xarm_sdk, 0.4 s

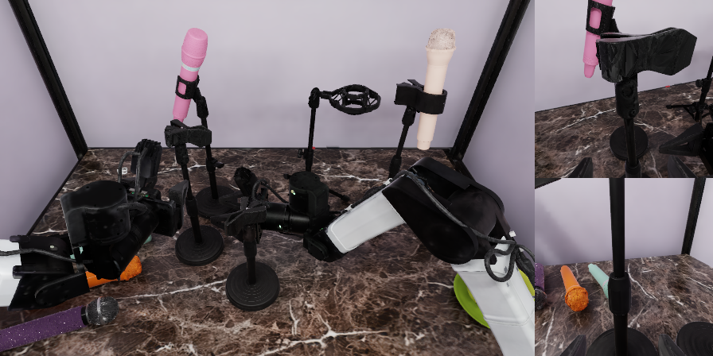R 353 89 124, 18 98 -3, 98 -18 -1, 55. L 298 163 243, 97 -21 -12, -22 -97 -7, 56. Camera -171 -21 648, 77 2 -64, 2 -100 -1
right.set_servo_cartesian([353.1, 88.8, 124.2, -160.2, -87.9, 59.8])
right.set_gripper_position(499)
left.set_servo_cartesian([298.4, 163.1, 243.4, -149.2, -81.7, -43.2])
left.set_gripper_position(502)

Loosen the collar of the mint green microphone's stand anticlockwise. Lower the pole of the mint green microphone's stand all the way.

right.set_servo_cartesian([353.1, 88.7, 124.2, -160.3, -88.0, 59.9])
right.set_gripper_position(503)
left.set_servo_cartesian([301.6, 159.4, 261.4, -162.6, -86.8, -25.4])
left.set_gripper_position(505)
